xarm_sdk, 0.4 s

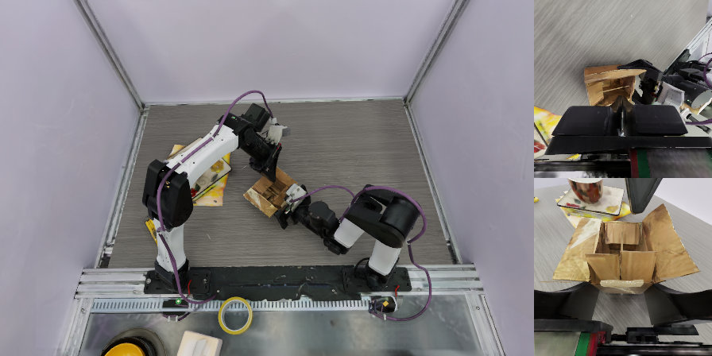R 246 -26 44, 68 70 -22, 73 -68 11, 81. L 290 2 148, -4 -56 -83, -58 -66 48, 0. Camera -178 -1 944, 50 3 -86, -1 -100 -3
right.set_servo_cartesian([246.2, -26.4, 44.4, 154.9, -75.6, 71.4])
right.set_gripper_position(790)
left.set_servo_cartesian([290.4, 2.2, 147.9, 150.1, -17.3, -31.3])
left.set_gripper_position(0)

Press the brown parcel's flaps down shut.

right.set_servo_cartesian([246.2, -26.3, 44.5, 154.8, -75.6, 71.5])
right.set_gripper_position(393)
left.set_servo_cartesian([265.3, -44.7, 133.7, 139.0, -16.3, -27.8])
